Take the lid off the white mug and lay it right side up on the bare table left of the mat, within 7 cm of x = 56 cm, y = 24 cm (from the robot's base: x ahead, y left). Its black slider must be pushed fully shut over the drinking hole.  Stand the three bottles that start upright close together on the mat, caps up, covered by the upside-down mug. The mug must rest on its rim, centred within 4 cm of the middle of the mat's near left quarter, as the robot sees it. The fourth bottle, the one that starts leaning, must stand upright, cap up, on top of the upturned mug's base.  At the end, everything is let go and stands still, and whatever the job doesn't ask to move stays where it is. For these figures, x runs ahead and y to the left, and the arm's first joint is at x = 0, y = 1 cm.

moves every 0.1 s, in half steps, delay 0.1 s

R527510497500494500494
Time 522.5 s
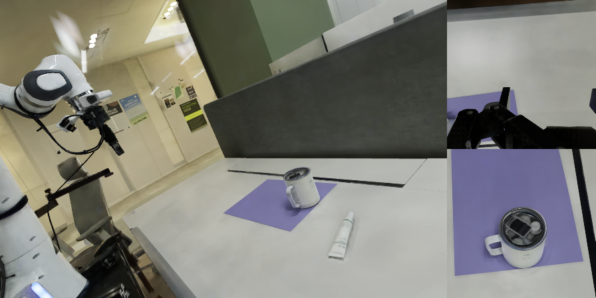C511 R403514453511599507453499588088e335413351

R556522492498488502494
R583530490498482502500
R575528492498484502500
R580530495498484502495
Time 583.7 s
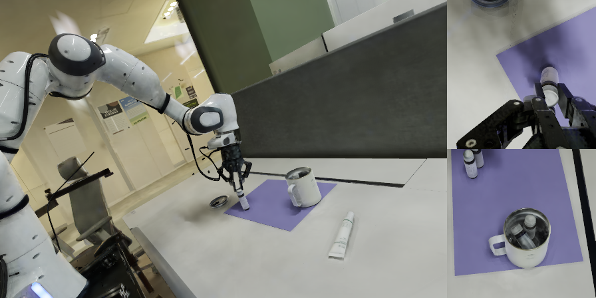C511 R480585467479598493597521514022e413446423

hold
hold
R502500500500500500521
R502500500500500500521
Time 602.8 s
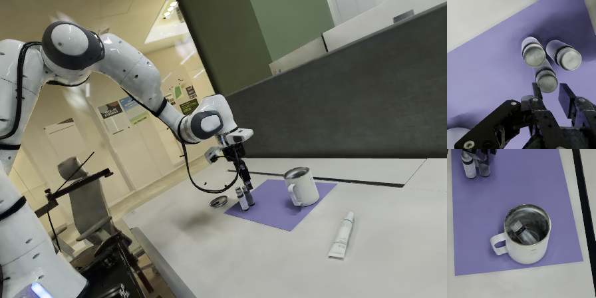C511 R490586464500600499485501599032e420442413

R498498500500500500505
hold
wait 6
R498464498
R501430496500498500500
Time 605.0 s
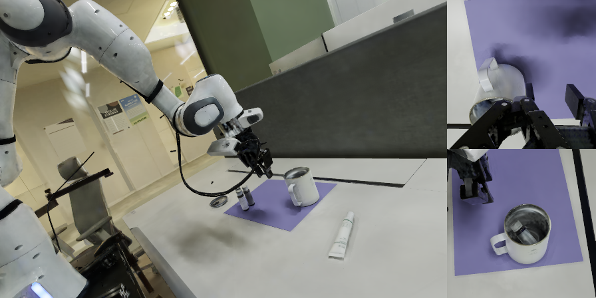C511 R508572438517598514441499581042e423431390

R520502441521474476500
R517504454518478479500
R520510451518480479494
R522510457518482479494
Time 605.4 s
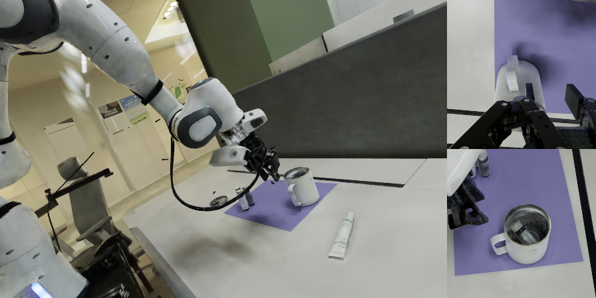C511 R511572428524594523433499574041e426432378

R523510464518482481500
R522510468516484483500
R518506481513488486500
R515510495510490488500
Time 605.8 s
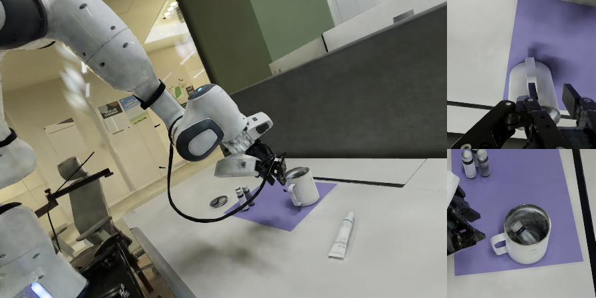C511 R514574421528591531428499569036e430435366

R513510507508492489500
R514512511506494491500
R517514509506494491500
R521514506506494491500
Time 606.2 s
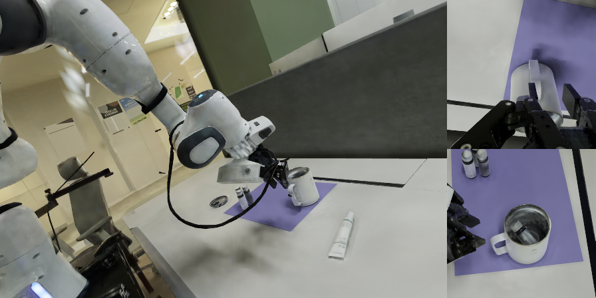C511 R514576421530589534426499567036e432438362

R526514503506494491500
R526512501506496491500
R524508501506496491500
R522504502505496493500
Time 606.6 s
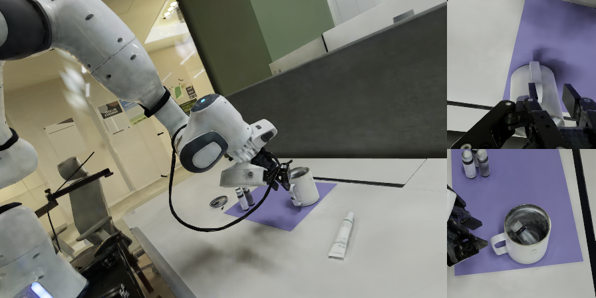C511 R515578421530589535425499567036e433440361

R518500503505496493500
R518496503503498493500
R516496501503498493500
R516496501503498493500
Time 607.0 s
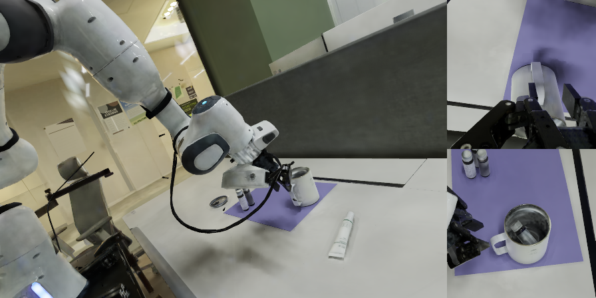C511 R516579421531588536425499566036e434442360

R512498502503498494500
R508500500
R506502501
R502500500
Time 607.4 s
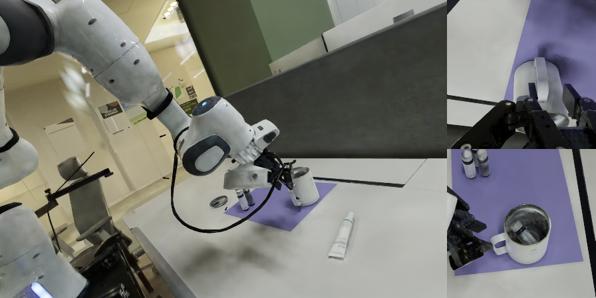C511 R518578421533587537424500565036e435443359

hold
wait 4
R504510503
R507522507
R510534512
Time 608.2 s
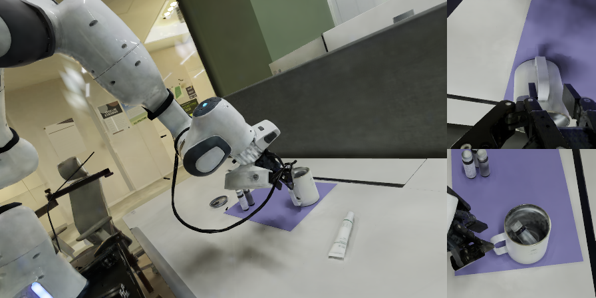C511 R518579422533587538424500565036e435444359

R511542514
R512538510
R515534509
R515530507
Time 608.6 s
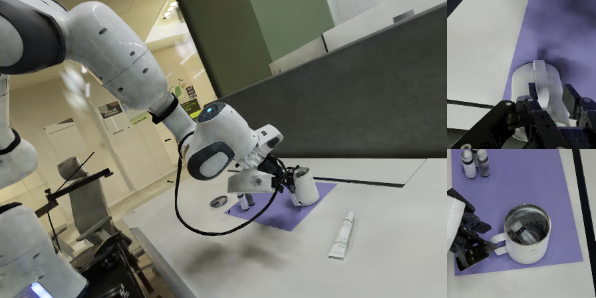C511 R518583423532587538424499565036e437447359

R515526507
R513524507
R513522507
R513522507
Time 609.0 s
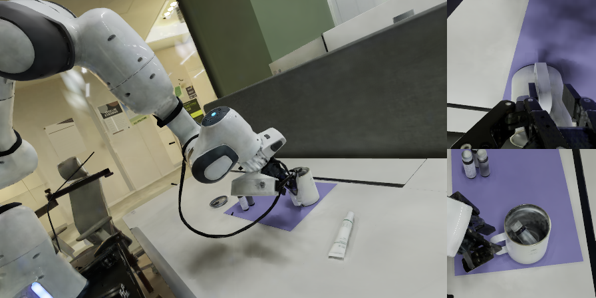C511 R520585425532586539424499565036e439450360

R513520507
R511518504
R508514502
R506510499
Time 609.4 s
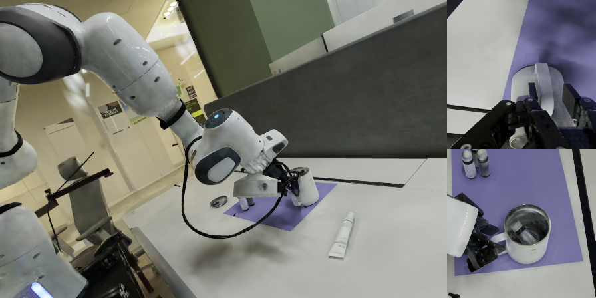C511 R521587426532586539424499565036e440451361

R507508497
R505508497
R505508497
R504506499
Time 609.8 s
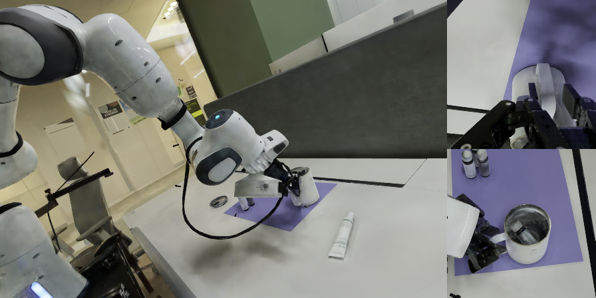C511 R521588426532587538424500565036e440452362

R502504500
hold
hold
hold
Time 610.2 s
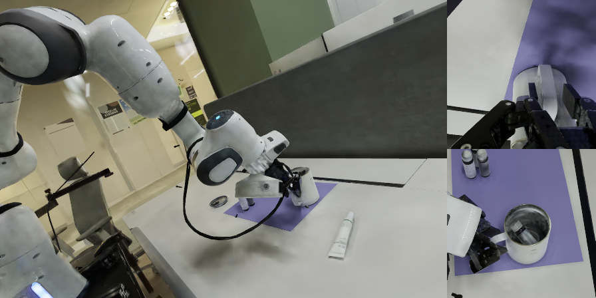C511 R521588426533587537424501565036e440452363

R500500498502500500464
R500500500502500500464
R500500500502500500468
R498498500502500500477
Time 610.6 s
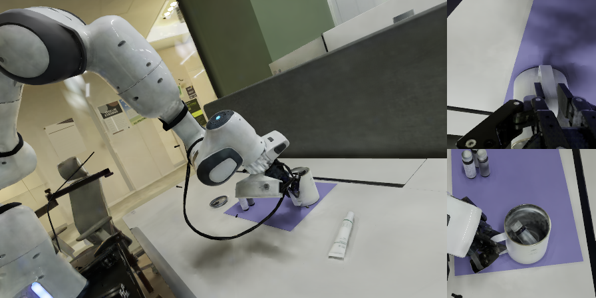C511 R521588426533587537424501565019e440452363

R498498500502500500485
R498498500502500500485
R498498500502500500485
hold
hold
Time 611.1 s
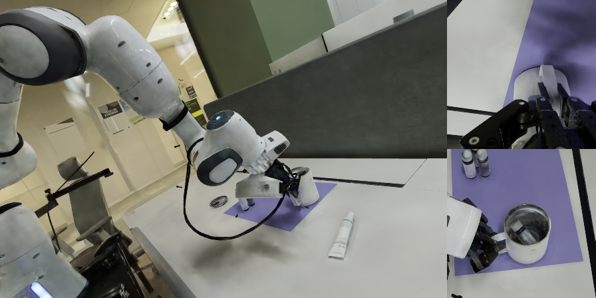C511 R522588426533587538424500566015e440452363

hold
hold
hold
hold
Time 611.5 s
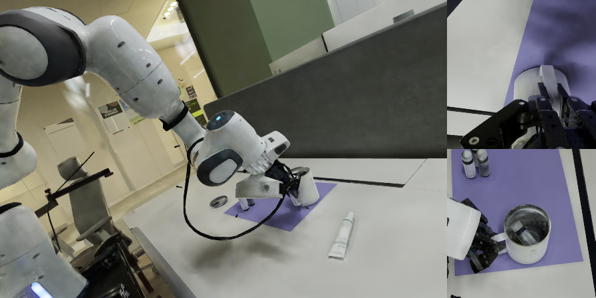C511 R522588425533587538425500566015e440452362

hold
hold
R489482506500508512490
R478464510499520526490
R467448512501528539490
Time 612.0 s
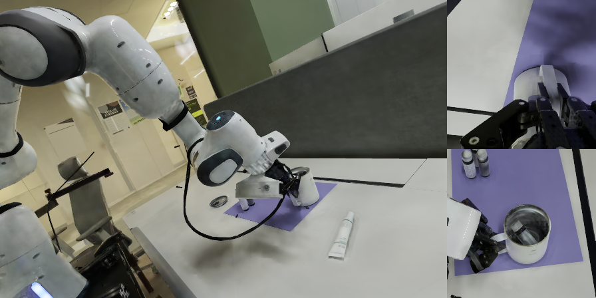C511 R521588426532587538425499567015e440452363

R461432515500534545490
R461432515499536547490
R462434515498536544490
R462442515500538545490
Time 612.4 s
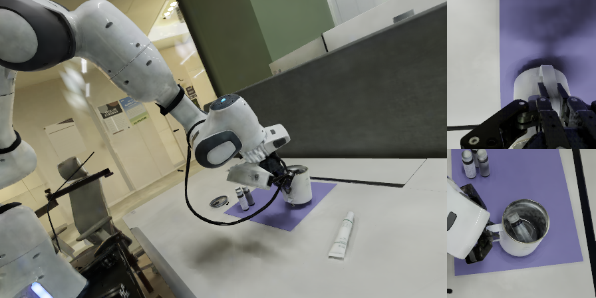C511 R517583427519591536437483576015e437445365

R466448516500538545490
R473454515499538547490
R479456514497538546490
R483456515498538544490
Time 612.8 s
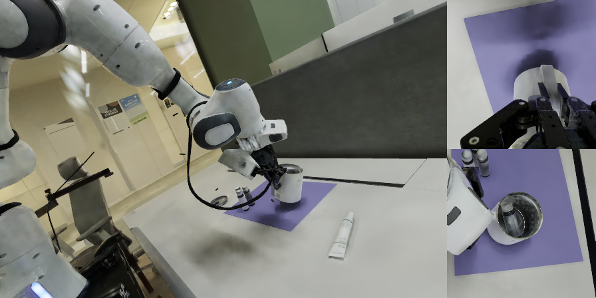C511 R511578429504594535456471585015e433439368

R482456519500540545490
R482458521500540545490
R484462521500538545490
R486464522500538545490
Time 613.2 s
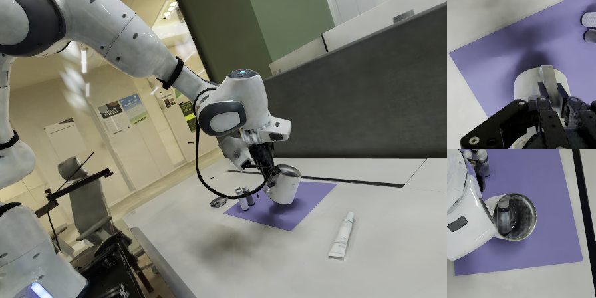C511 R508575431490593535478463590015e433438370

R487466524502538545490
R489470526501538547490
R490476529503538547490
R494482531503538547490
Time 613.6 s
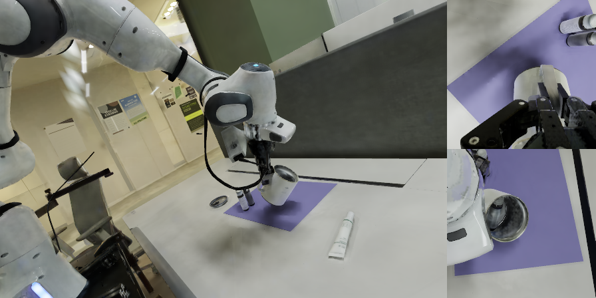C511 R504572431477590538502461592015e433439370

R496486532503538547490
R496488532503538547490
R496488532503538547490
R498488532505538548490
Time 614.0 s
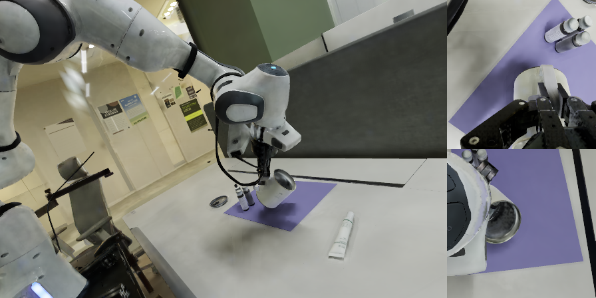C511 R502573432466583544526464589015e436444370

R498486532505538548490
R498486532505538550490
R498486530505536550490
R499486528505536550490
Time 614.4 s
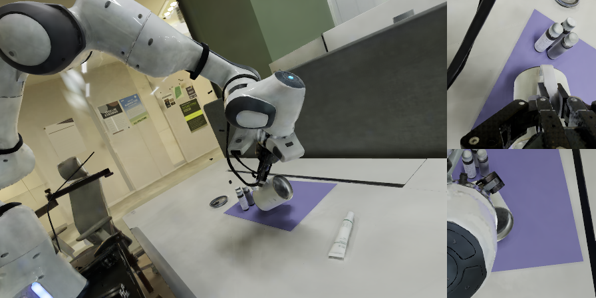C511 R501574434458575551549471582015e439449369

R501486527507536550490
R501488525507538550490
R499488524507538550490
R500488522507538550490
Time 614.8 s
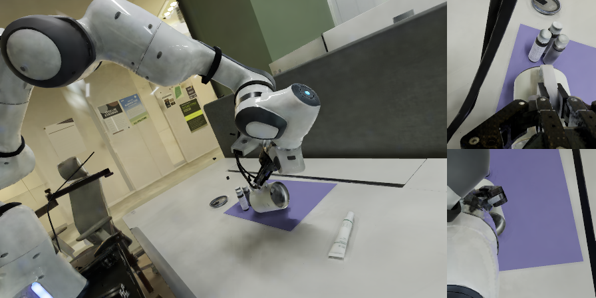C511 R499576435453565560567482572015e442455367

R500486522507536550490
R502488521507528540490
R502490521506520532490
R502490521506512523490
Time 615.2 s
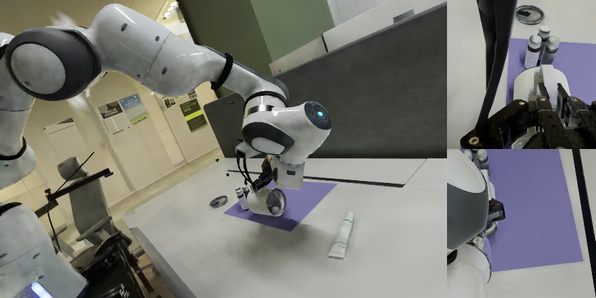C511 R499577435452555569580495560015e444460365

R502494521503508517490
R500498520504504513490
R500502520502504511490
R500502520502502511490
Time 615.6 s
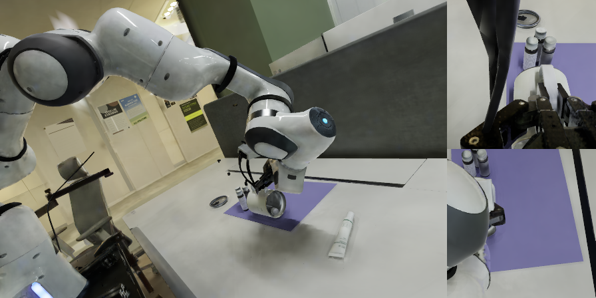C511 R499578436452552571582498557015e444463364

R500500520502502509490
R500500520502502509490
R501500518500502508490
R501500518500502508490
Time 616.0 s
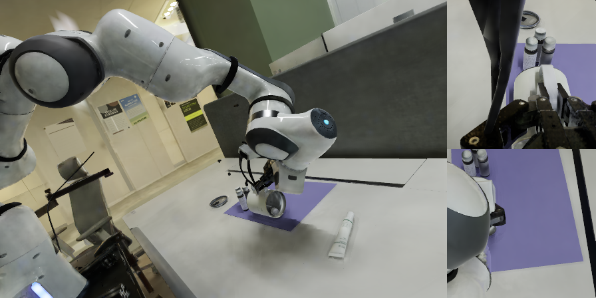C511 R499578436452552571582498557015e444463364

R499500518500502508490
R499500518500502508490
R499498514
R500498508
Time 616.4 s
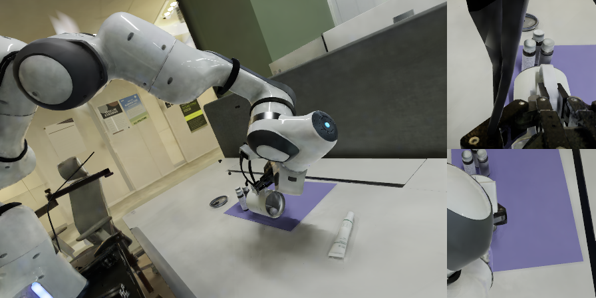C511 R499578437452550572583500556015e445464364

R501498506
R499498504
R500498502
hold
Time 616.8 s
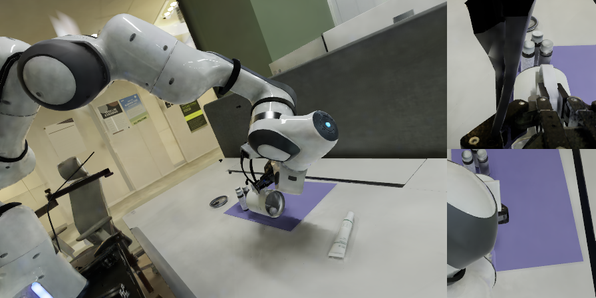C511 R499578438451550571583501556015e445465365

hold
hold
hold
R498498500502500500515
R498498500500500500515
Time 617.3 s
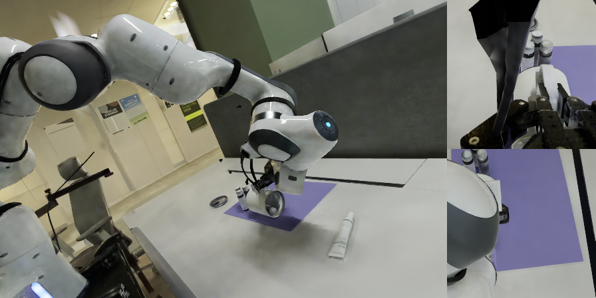C511 R499578438451550572583501556015e445465366

R498498500500500500515
R500498500500500498514
R502496498500500498505
R502496498
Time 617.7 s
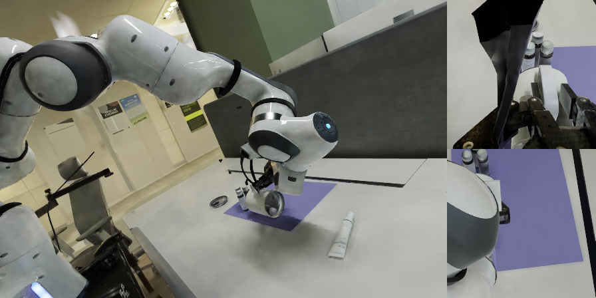C511 R499579438451549572583502556030e445465366

R502496498
R502496498
R502496498
R502496498
R500496498
hold
R498498500488500490500
R498500500473500481500
R494502501461500472500
R484500501451498470500
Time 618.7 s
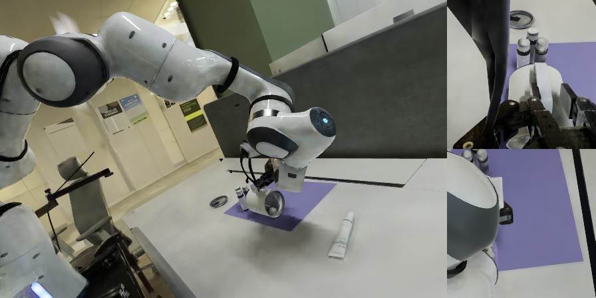C511 R501578439454554570584499555030e444462367

R476500497445496469500
R473500491443496469500
R472500485443498469500
R475502481445500469500
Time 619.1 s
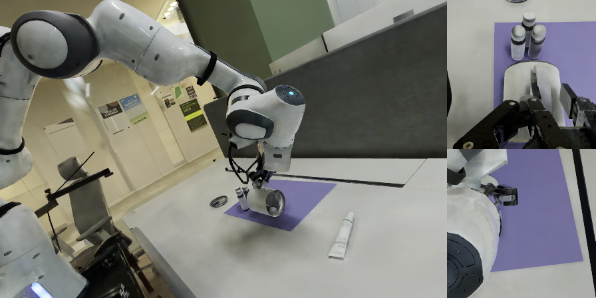C511 R501578442464575556583498556030e439450376

R476502479445500469500
R477502479447500469500
R479500480447500469500
R483498482449502468500
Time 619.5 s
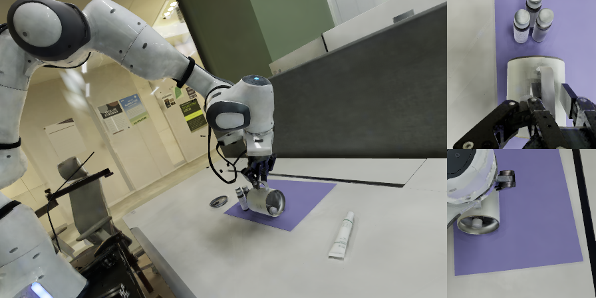C511 R500579441476591535583500556030e432441387

R485498485449502468500
R484498487450500466500
R486498489451500466500
R487498491451500466500
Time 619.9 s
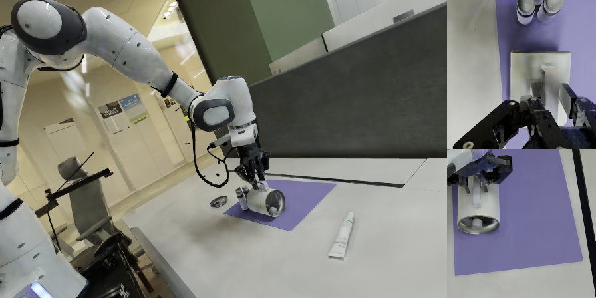C511 R499579441491599511583501556030e424436398

R489500492453500467500
R491500494453500467500
R493500495453500467500
R496504497454498465500
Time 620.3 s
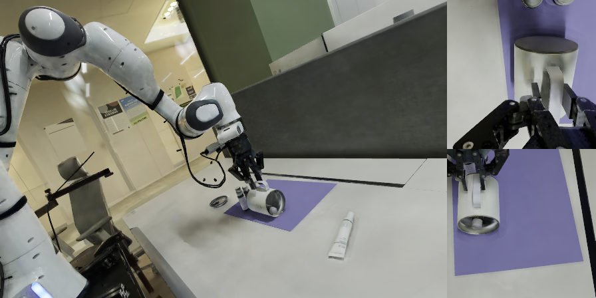C511 R498578441506599487583502555030e415435411

R499510496454498465500
R499514496453498467500
R501516494451498468500
R505512495451498468500
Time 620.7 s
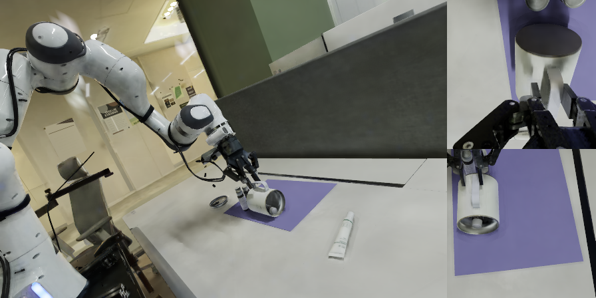C511 R496577441522592466584500555030e404438424

R513510498450498466500
R516508501448498466500
R520508502460498474500
R522508502475496481500
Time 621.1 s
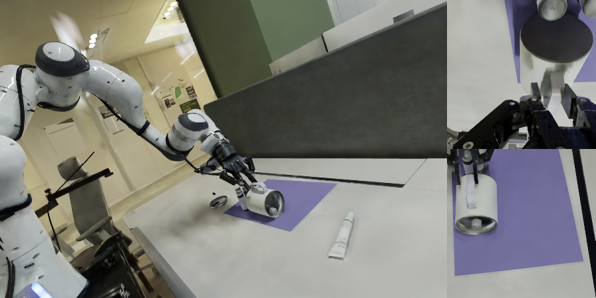C511 R494577441533578447584501554030e396445434

R525508499486496489500
R523502494489496494500
R519500496493496495500
R515500499493496497500
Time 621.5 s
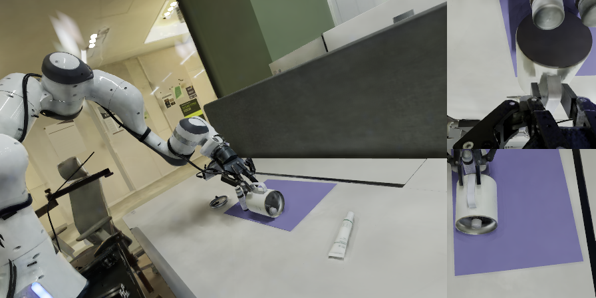C511 R495578441537573443584500554030e393450438

R508504500494498497500
R504506501
R502508500
R500506502
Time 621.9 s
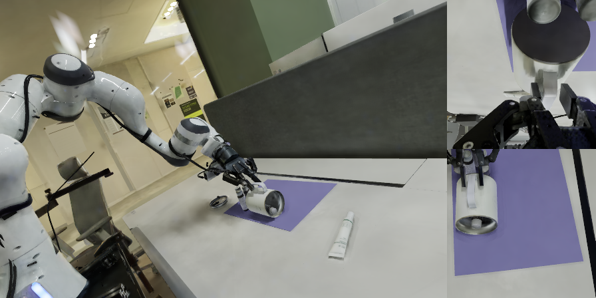C511 R497578441539571441583500555030e393451439

hold
hold
R496500501
R496500501
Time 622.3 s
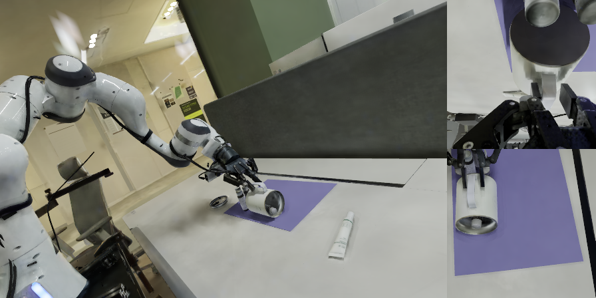C511 R497578441540570441583500556030e393452439

R496500501
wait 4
R498498500502500502470
R498498500502500502470
R498498500502500502474
R498496500502500500483
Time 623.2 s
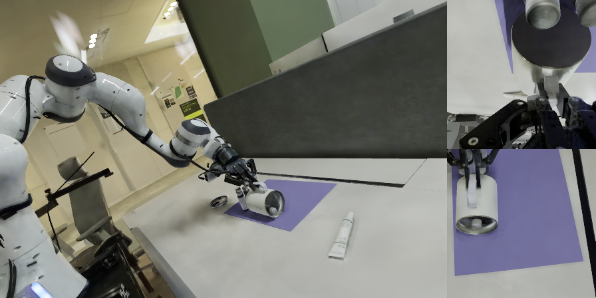C511 R497579441539571441583500555016e394452439

R498496500500500500485
R498496500500500500485
R498496500500500500485
hold
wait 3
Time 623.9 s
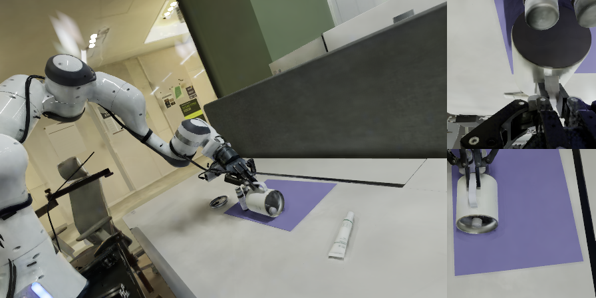C511 R497579441539571441583500555015e394452439

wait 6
R505486497502500502490
R507474495506500503490
R512466488513500509490
R516464481522498514490
R519468475531498520490
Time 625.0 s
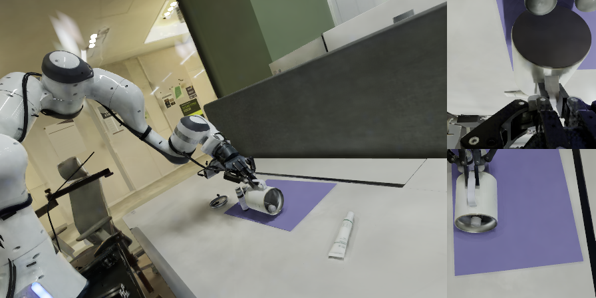C511 R498575440537572442584500554015e395448436

R521476474540498526490
R514488478540498526490
R511494486538498524490
R507500493533496521490
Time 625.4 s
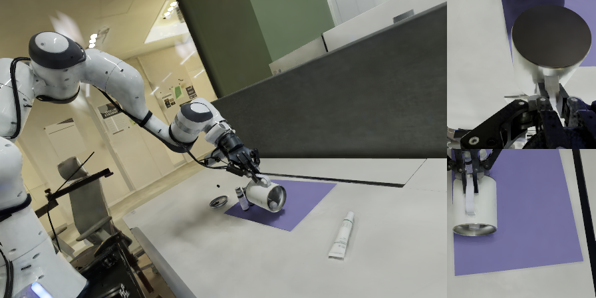C511 R502571434529583453584501554015e401440428

R504504499531496518490
R506506501530496516490
R508506500530498514490
R510506500530498514490
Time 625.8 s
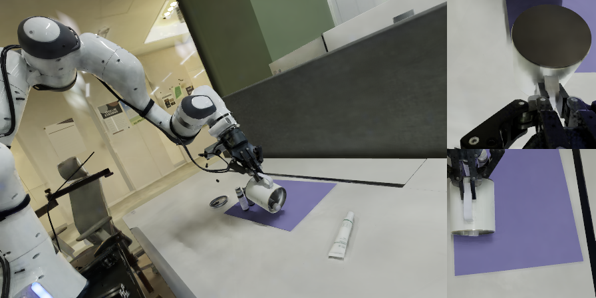C511 R503570431521591463584503554015e406435419

R513504498530498514490
R512504500530498514490
R510504502530498514490
R509504506530498514490
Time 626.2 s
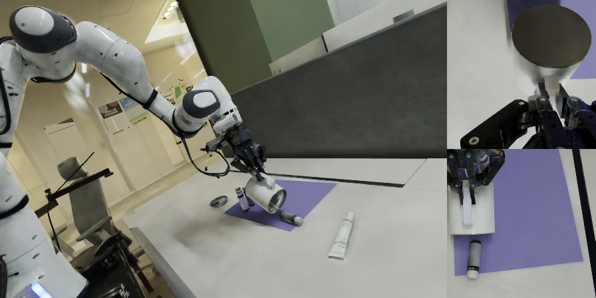C511 R504569429513596474584503554015e411432412

R507506507530498512490
R503506515530500514490
R498506520530500514490
R496498522532500516490
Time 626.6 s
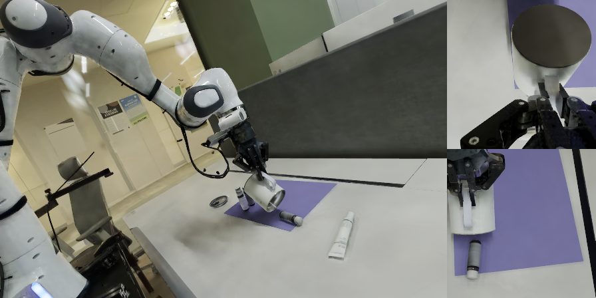C511 R505569428506599486583503555015e414430405

R494492523533500519490
R494474519538502524490
R495460517544502527490
R499450518547502529490
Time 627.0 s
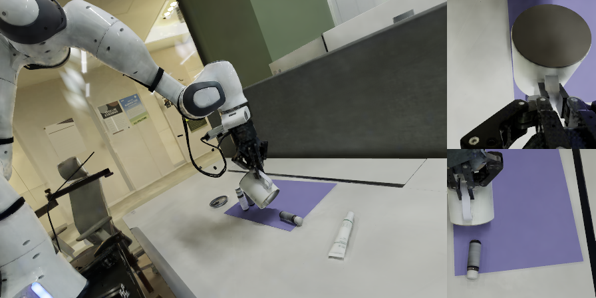C511 R503567430497600502583502556015e417428398

R500448520547502529490
R499454528549502530490
R495464536549502530490
R491478545551502530490
